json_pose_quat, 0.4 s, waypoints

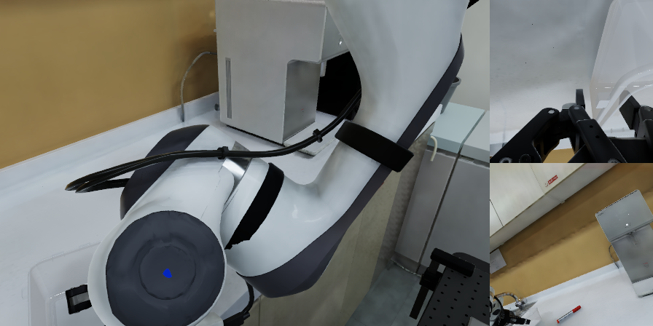R 495 327 60, 66 -18 -73, 34 94 7, 41. Camera 139 464 467, 57 -64 -51, -75 -66 0
{"arm": {"position": [0.495, 0.327, 0.060], "rotation": [0.366, 0.174, 0.914, -0.030], "gripper": 0.041}}

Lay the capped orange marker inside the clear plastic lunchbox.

{"arm": {"position": [0.478, 0.325, 0.114], "rotation": [0.359, 0.179, 0.915, -0.029], "gripper": 0.040}}
